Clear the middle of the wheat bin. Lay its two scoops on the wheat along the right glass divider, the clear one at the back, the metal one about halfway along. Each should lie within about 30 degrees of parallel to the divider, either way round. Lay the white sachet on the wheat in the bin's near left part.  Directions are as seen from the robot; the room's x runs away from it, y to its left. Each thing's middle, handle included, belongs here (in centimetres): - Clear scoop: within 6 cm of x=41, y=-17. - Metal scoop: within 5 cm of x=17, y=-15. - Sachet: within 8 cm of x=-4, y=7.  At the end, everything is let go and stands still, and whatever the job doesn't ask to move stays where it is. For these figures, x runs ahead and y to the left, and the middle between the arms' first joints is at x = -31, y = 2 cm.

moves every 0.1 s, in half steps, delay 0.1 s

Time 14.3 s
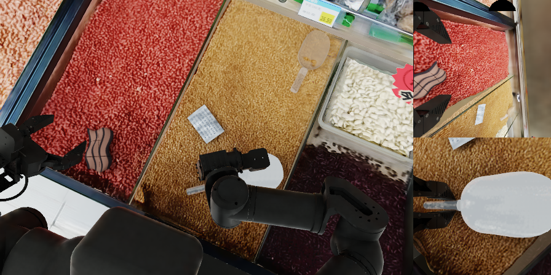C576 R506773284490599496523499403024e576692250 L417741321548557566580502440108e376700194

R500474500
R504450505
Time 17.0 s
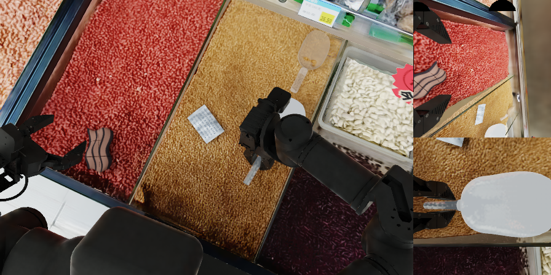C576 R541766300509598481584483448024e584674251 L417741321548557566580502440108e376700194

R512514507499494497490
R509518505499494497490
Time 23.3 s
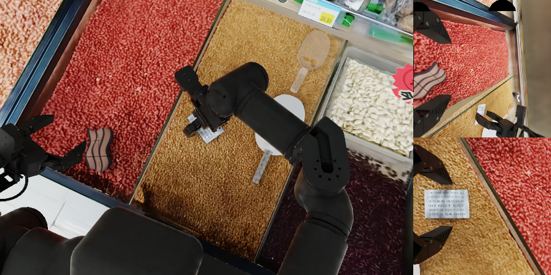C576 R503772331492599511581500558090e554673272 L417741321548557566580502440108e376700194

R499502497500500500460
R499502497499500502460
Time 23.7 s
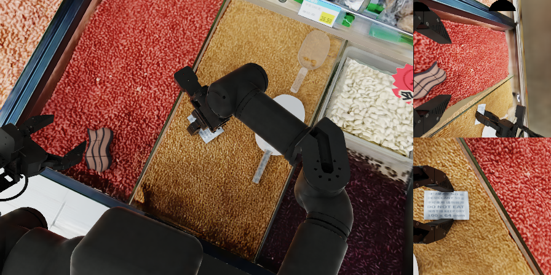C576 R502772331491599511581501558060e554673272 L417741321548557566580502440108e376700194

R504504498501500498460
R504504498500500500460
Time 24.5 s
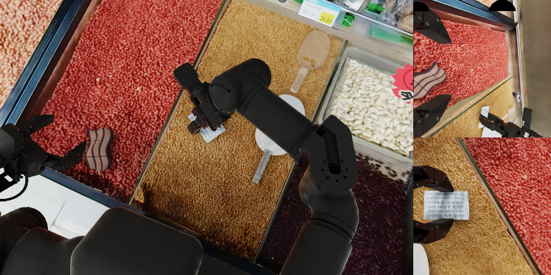C576 R502764330492599511581501558060e556670272 L417741321548557566580502440108e376700194

R495496497
R495496497
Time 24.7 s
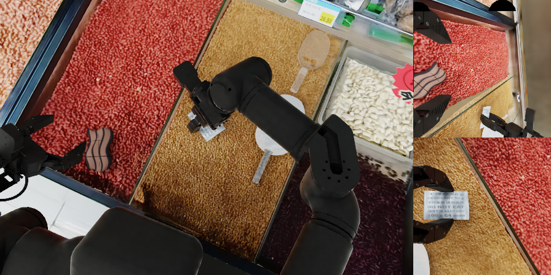C576 R502763330492599511581500558060e556669272 L417741321548557566580502440108e376700194

R495496497
R495496497
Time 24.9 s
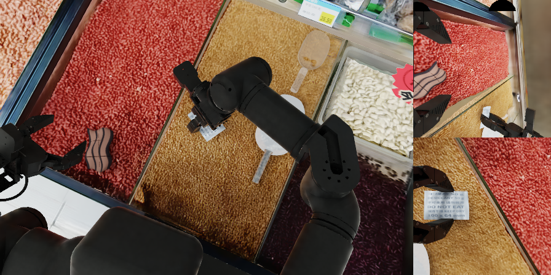C576 R502763330492599511581500558060e556669272 L417741321548557566580502440108e376700194

R496496500
hold
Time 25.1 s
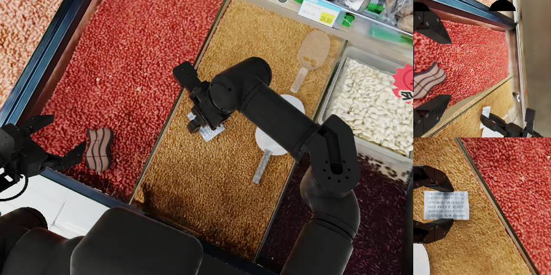C576 R502763330491599511581501558060e556669272 L417741321548557566580502440108e376700194

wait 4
R492494474
R486488448500500504490
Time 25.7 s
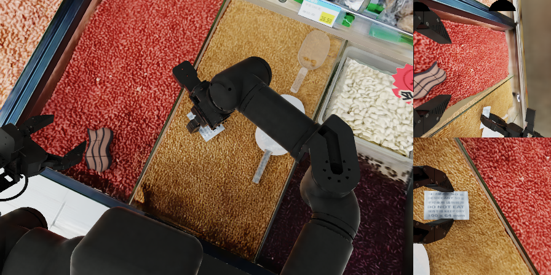C576 R502762329491599511581501558060e557669272 L417741321548557566580502440108e376700194

R482494434500498507490
R486502432499500506490
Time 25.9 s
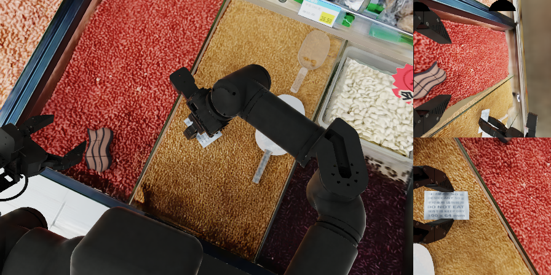C576 R500761323490599511581502558060e560670270 L417741321548557566580502440108e376700194

R481508429499500506490
R484510431499500506490
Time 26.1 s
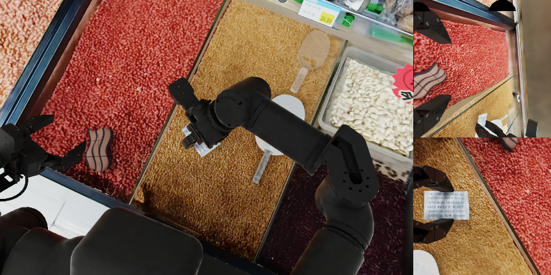C576 R498761317488599511581503558060e565671268 L417741321548557566580502440108e376700194

R484514428499498506490
R483516430499500506490
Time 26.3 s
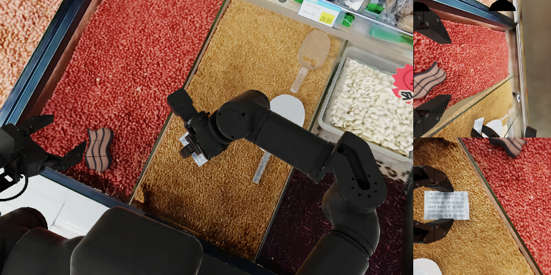C576 R496761310486598511581505559060e568673265 L417741321548557566580502440108e376700194

R481520429499500506490e528542468
R484524428499500506490e524546466
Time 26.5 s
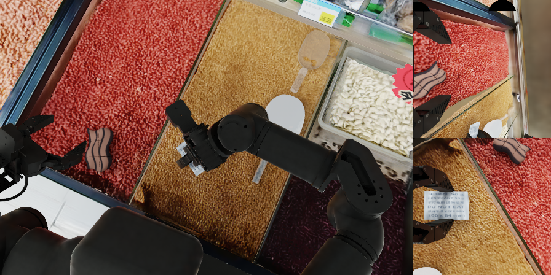C576 R495763304484598511581506559060e571676262 L417741321548557566580502440108e376700194

R488516456
R492516466
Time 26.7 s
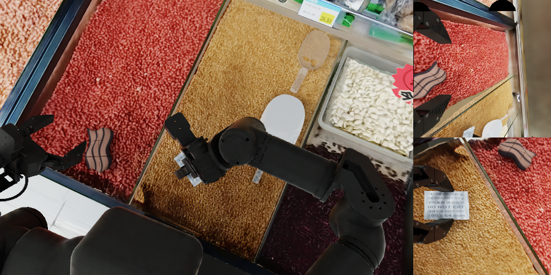C576 R493765297482598511580508559060e573680259 L417741321548557566580502440108e376700194

R491518467501500503490
R490524457
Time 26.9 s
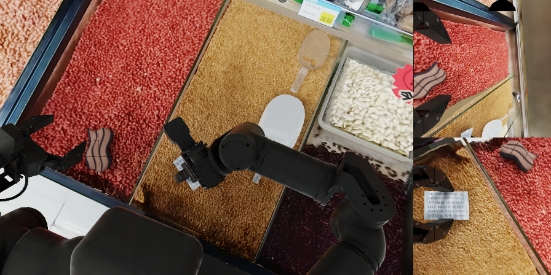C576 R492766295481598511580509559060e574682258 L417741321548557566580502440108e376700194

R497516473
R498516483
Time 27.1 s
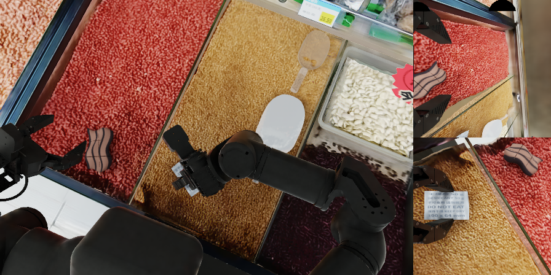C576 R491768291480597511580510559060e575684257 L417741321548557566580502440108e376700194

R500520488501502503490
R500522484
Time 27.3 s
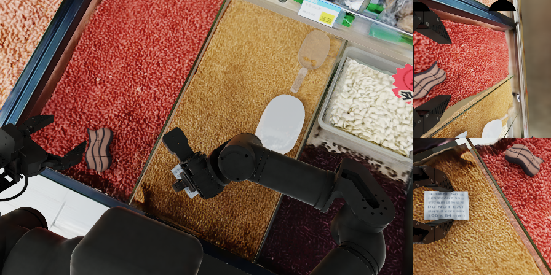C576 R491769290480597511580510559060e575685256 L417741321548557566580502440108e376700194

R499520486
R497516489
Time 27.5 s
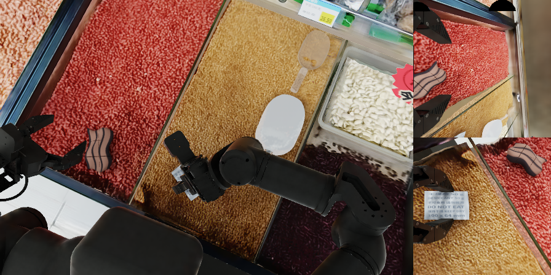C576 R491771289479597511580510559060e575686255 L417741321548557566580502440108e376700194

R498516487
R498514487
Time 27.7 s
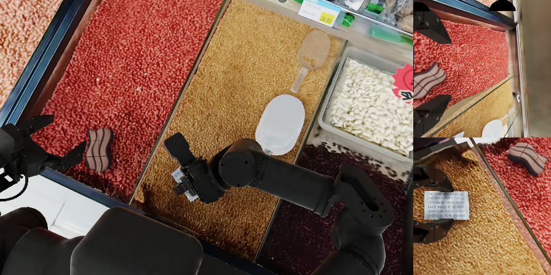C576 R491772288479597511580510559060e575687254 L417741321548557566580502440108e376700194

R499514490
R500508496500500500531
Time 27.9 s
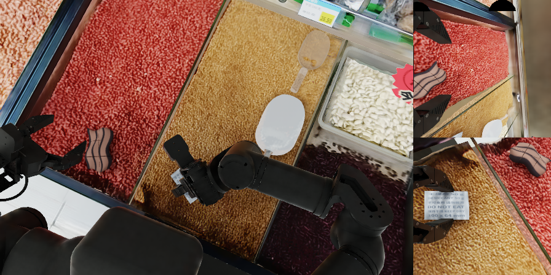C576 R490773288479597511580510559060e575687254 L417741321548557566580502440108e376700194

R500504496500500500531
R501502498500500500527
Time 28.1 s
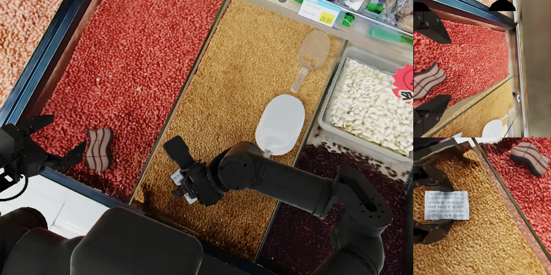C576 R490774287479597511580510559070e575688254 L417741321548557566580502440108e376700194

R501502498500500500512
hold
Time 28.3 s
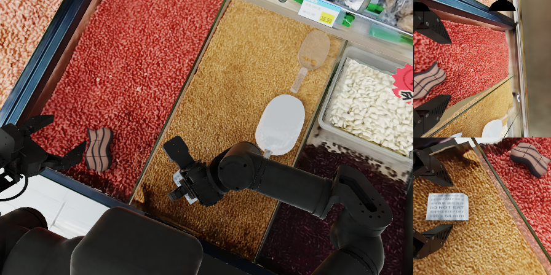C576 R490774287479597511580510559088e575688254 L417741321548557566580502440108e376700194

hold
hold
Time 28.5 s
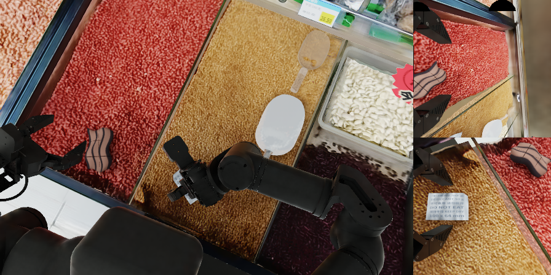C576 R490774287479597511580510559089e575688254 L417741321548557566580502440108e376700194

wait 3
R505470499
R510440499
R513414505502500501518
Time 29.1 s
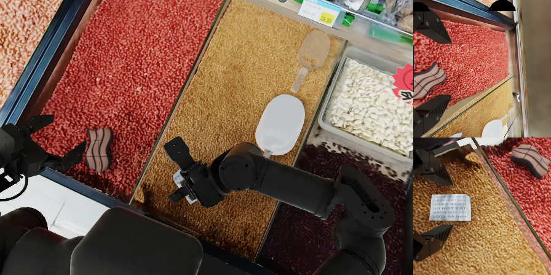C576 R491771286479597510580511559089e576686253 L417741321548557566580502440108e376700194

R515404506502500501518
R512418507503500499514
